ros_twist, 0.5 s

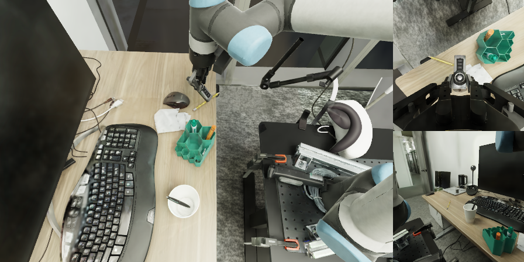R 486 -298 192, 4 -3 -100, 43 90 -1, 27. Camera 458 156 727, 4 -46 -89, -100 -9 0

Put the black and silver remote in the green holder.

twist: {linear: {x: 0.010, y: 0.121, z: 0.059}, angular: {x: -0.57, y: -0.48, z: -1.36}}
gripper: {position: 0.000}
